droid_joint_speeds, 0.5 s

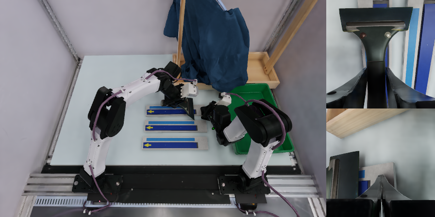R joints 20 109 22 67 9 34, 370 -174 28, 92 18 -34, -1 -88 -48, 0. L joints -38 126 103 -45 22 48, 363 -31 82, 4 -53 -85, -100 -1 -5, 28. Camera -126 11 858, 51 2 -86, 1 -100 -2

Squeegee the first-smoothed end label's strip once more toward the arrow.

[0.00, 0.00, 0.00, 0.00, 0.00, 0.00, 1.00, 0.01, 0.01, 0.00, -0.02, 0.01, 0.01, 1.00]
